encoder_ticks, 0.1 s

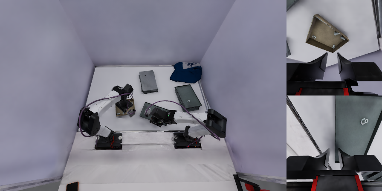R joints 64 76 35 -23 1 -7, 117 -72 36, 20 40 -89, 94 -33 6, 32. L joints -32 84 65 -72 0 101, 229 204 123, -1 1 -100, -73 68 1, 37. Camera -167 40 969, 50 -1 -87, -1 -100 0
2782,2911,2452,1788,2060,1971,32,1680,2998,2789,1227,2043,3196,37

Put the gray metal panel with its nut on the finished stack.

2749,2935,2490,1830,2027,1967,32,1680,2998,2789,1226,2043,3196,38
